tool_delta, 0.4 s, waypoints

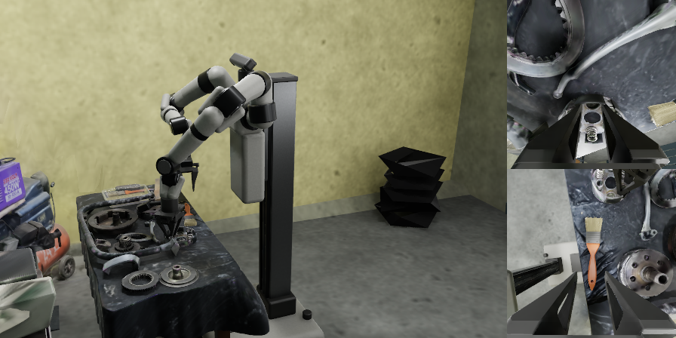R -245 725 1771, 11 91 -41, -97 1 -24, 44. L -274 800 1556, 0 100 -1, 29 1 96, 31. Base. Camera 816, 0 34 94, 100 0 0

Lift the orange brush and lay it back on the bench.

R500500500500500500501 L500499478501500501499 B500500500
